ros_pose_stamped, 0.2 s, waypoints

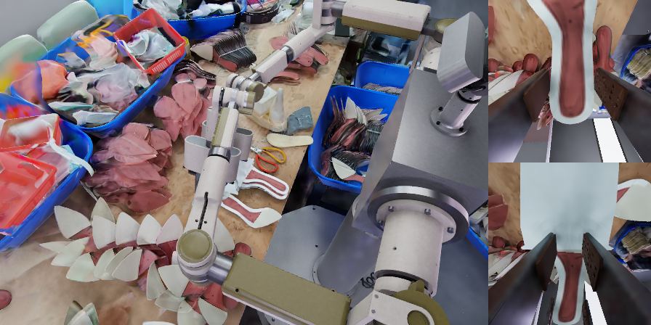R 477 48 185, -4 47 -88, -99 -13 -3, 29. L 463 156 240, -4 42 -91, -100 -3 3, 52. Camera 175 547 1073, 24 -53 -81, -91 -41 0
right_pose: {position: {x: 0.4773, y: 0.0477, z: 0.1852}, orientation: {x: -0.733, y: 0.636, z: 0.174, w: 0.169}}
right_gripper: {position: 0.0286}
left_pose: {position: {x: 0.4628, y: 0.1559, z: 0.2400}, orientation: {x: -0.698, y: 0.684, z: 0.163, w: 0.139}}
left_gripper: {position: 0.0522}

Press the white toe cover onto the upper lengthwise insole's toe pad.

right_pose: {position: {x: 0.4765, y: 0.0452, z: 0.1840}, orientation: {x: -0.733, y: 0.636, z: 0.174, w: 0.168}}
left_gripper: {position: 0.0256}
